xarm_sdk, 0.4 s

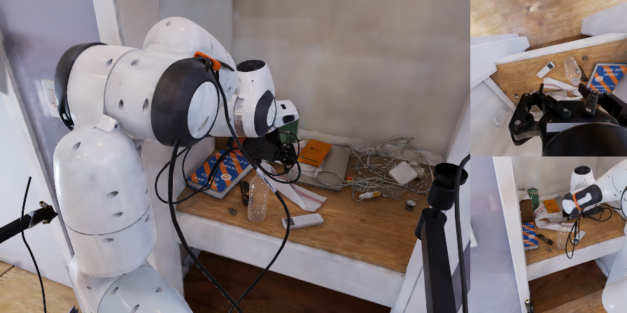R 577 -33 253, 26 -12 -96, 14 99 -9, 88. Camera -269 -311 889, 75 35 -56, 43 -90 0
arm.set_servo_cartesian([576.7, -32.7, 252.7, -174.8, 15.6, 173.2])
arm.set_gripper_position(848)

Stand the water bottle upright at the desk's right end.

arm.set_servo_cartesian([608.0, 25.9, 233.5, -180.0, 17.8, 167.8])
